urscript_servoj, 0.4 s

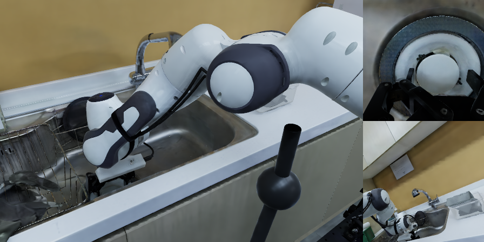R joints 20 69 4 -71 -2 140 25, 662 299 76, -2 5 -100, 3 100 5, 87. Camera -5 475 759, 71 -47 -53, -55 -83 0
servoj([0.3555, 1.2034, 0.0776, -1.2314, -0.0410, 2.4456, 0.4333])
rq_move(2)

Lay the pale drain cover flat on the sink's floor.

servoj([0.3859, 1.2227, 0.0467, -1.1961, -0.0780, 2.4236, 0.4801])
rq_move(1)
